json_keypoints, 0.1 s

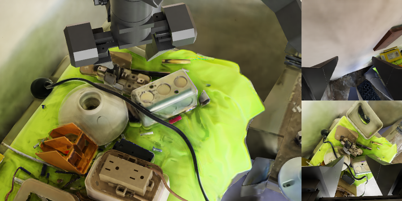R 435 -277 84, 13 -2 -99, -45 -89 -4, 55. L 347 405 292, 78 2 -62, 1 -100 -2, 86. Camera 9 51 806, 40 -35 -84, -68 -74 -2
{"right": {"points": [418.7, -274.9, 202.4, 451.8, -244.0, 85.1, 417.7, -310.8, 81.9]}, "left": {"points": [253.3, 403.0, 366.9, 347.5, 352.3, 290.9, 346.6, 458.2, 293.0]}}

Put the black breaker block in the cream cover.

{"right": {"points": [379.6, -245.6, 206.8, 415.2, -208.7, 90.2, 355.3, -269.2, 84.0]}, "left": {"points": [253.2, 402.9, 366.9, 347.5, 352.2, 291.1, 346.5, 458.2, 293.1]}}
